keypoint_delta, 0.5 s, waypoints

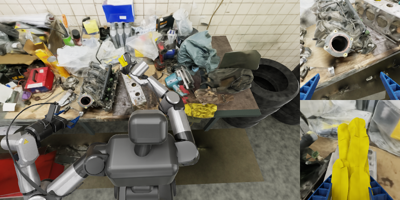R -170 878 811, -38 62 68, 87 0 49, 48. L -454 804 390, 30 57 77, 93 0 -36, 101. Camera 1044, 0 85 52, 100 0 0

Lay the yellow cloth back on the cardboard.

R585455449518502504441502468
